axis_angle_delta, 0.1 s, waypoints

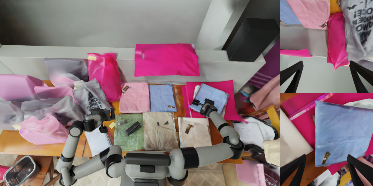R 460 -449 152, 39 -18 -90, 82 -37 43, 78. L 305 256 374, 75 -7 -66, -2 99 -12, 89. Camera -100 22 1246, 52 3 -85, 5 -100 -1

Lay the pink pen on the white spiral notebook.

right position: -0.1 0.0 0.0; rotation: -0.17 0.43 -0.89 0.4; gripper: 8.0
left position: 2.4 0.5 -0.2; rotation: -0.94 0.32 0.07 5.0
